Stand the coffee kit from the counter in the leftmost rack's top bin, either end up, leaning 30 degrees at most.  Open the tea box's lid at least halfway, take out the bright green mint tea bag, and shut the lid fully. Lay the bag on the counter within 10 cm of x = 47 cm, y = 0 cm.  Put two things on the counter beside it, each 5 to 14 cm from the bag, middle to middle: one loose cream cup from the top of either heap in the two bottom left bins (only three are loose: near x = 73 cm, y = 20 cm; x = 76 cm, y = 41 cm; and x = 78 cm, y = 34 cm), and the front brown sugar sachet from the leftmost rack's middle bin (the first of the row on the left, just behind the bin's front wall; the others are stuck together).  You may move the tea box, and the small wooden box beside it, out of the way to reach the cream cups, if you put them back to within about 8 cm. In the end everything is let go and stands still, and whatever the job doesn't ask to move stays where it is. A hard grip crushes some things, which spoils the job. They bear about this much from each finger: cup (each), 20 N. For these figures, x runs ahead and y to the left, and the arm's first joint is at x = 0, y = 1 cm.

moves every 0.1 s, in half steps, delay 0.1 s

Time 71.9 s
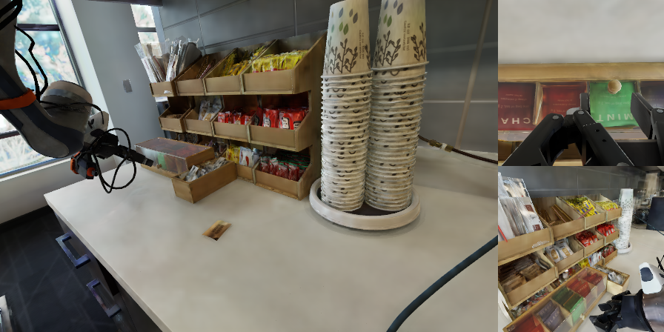C522 R406565437550567556425500566039e392446317

R507534548
R505536548
R505534546
R505532540
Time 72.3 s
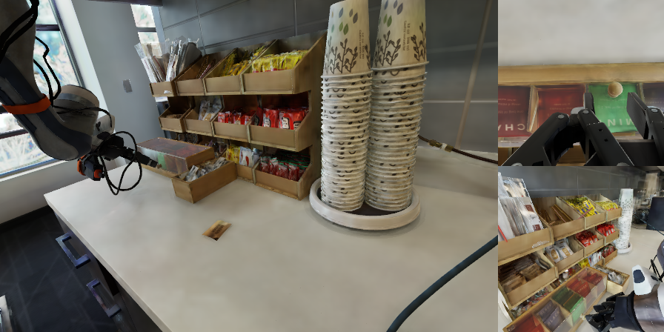C522 R408568441549567556426499567040e398449320

R504530536
R506528532
R506528530
R508528530
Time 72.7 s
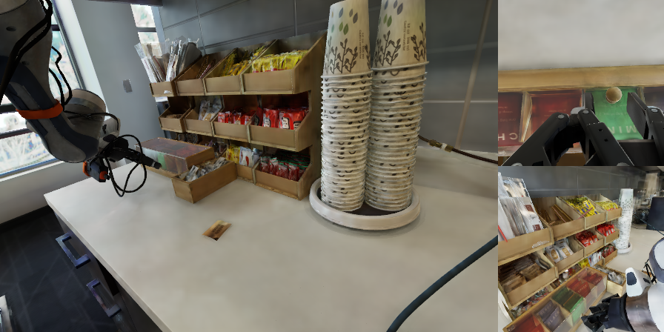C522 R409570443549567556426498567040e402452322

R506524526
R501520522
R499516518
R499514516
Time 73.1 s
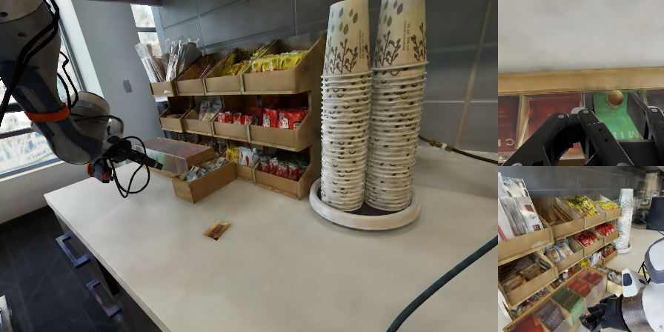C522 R410572444548567556426498567040e404454323

R499514516
R499514516
R497512514
R499510510
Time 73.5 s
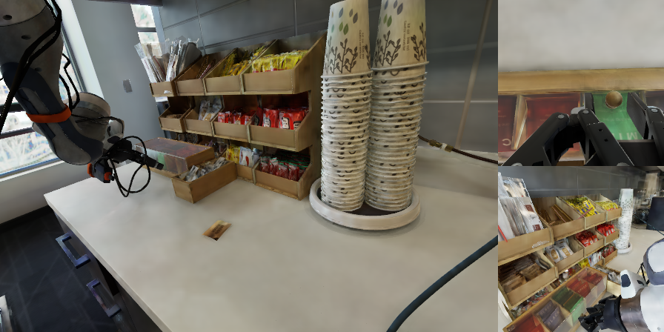C522 R409572446549567555426499567040e405455324

R500506506
hold
hold
R502496498
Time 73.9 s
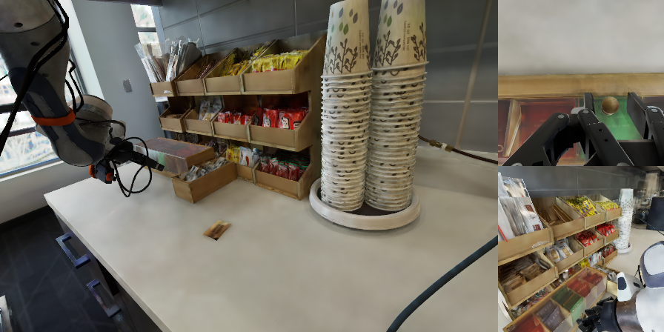C522 R409574447549568555425500566040e406456325

R502496498
R502496498
R502496498
R502496498
R502496498
R502496498
R502496498
R502496498502500498460
R502496498502500498460
R502496498502500498463
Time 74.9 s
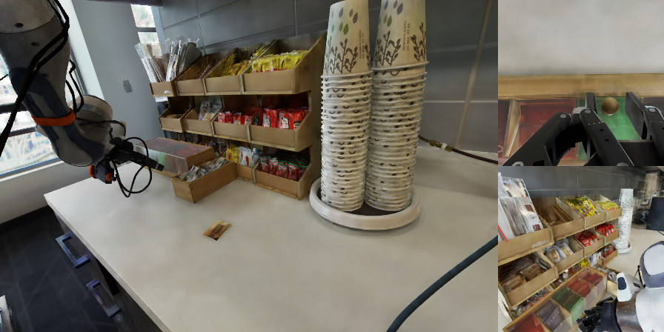C522 R409574447549568555425500566027e407456325

R502496498502502500473
R500496498502502500482
R502496498502502500482
R502496498502502500483
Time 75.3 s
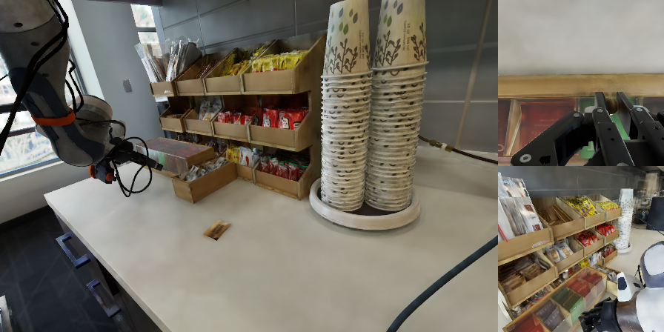C522 R409574447549567555425500566018e406456325

hold
hold
hold
hold
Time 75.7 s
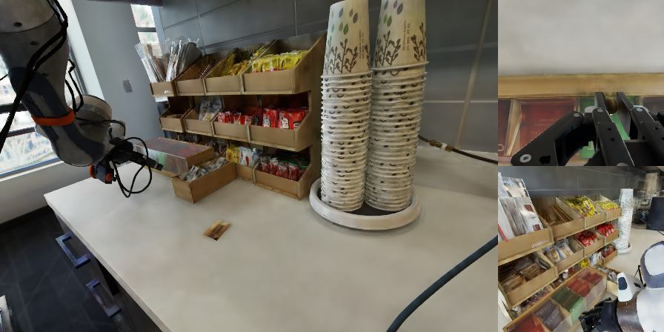C522 R409573447549567555425500567018e406456325

hold
hold
hold
hold
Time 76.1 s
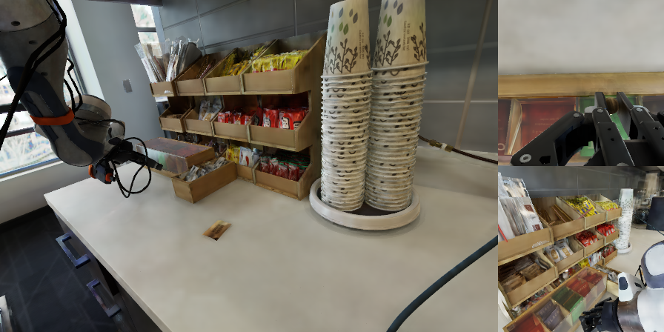C522 R409573446549567556426499567018e405455325

R500496498498500500490
R498490498496500502490
R494480494494500504490
R491470491490500507490
R489460489488498507490
R487456487489496509490
R487442487487496511490
